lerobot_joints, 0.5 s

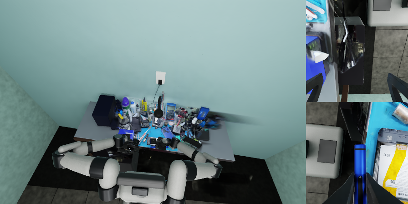R joints -33 55 -62 -115 3 25 -46, 356 -61 34, -4 50 -87, 100 10 1, 15. L joints -55 72 -76 -141 -7 57 -58, 302 178 138, -1 0 -100, -100 2 1, 89. Camera -100 -36 1203, 63 2 -78, 7 -100 3
{"right_j1.pos": -33.4, "right_j2.pos": 54.7, "right_j3.pos": -61.8, "right_j4.pos": -115.2, "right_j5.pos": 3.3, "right_j6.pos": 25.2, "right_j7.pos": -46.5, "right_grip.pos": 17, "left_j1.pos": -55.0, "left_j2.pos": 72.2, "left_j3.pos": -75.6, "left_j4.pos": -140.8, "left_j5.pos": -6.7, "left_j6.pos": 57.5, "left_j7.pos": -58.1, "left_grip.pos": 99}

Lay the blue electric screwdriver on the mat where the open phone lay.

{"right_j1.pos": -33.4, "right_j2.pos": 56.5, "right_j3.pos": -61.6, "right_j4.pos": -115.9, "right_j5.pos": 3.9, "right_j6.pos": 24.2, "right_j7.pos": -46.7, "right_grip.pos": 7, "left_j1.pos": -55.0, "left_j2.pos": 70.1, "left_j3.pos": -75.5, "left_j4.pos": -140.2, "left_j5.pos": -6.9, "left_j6.pos": 59.1, "left_j7.pos": -58.4, "left_grip.pos": 99}
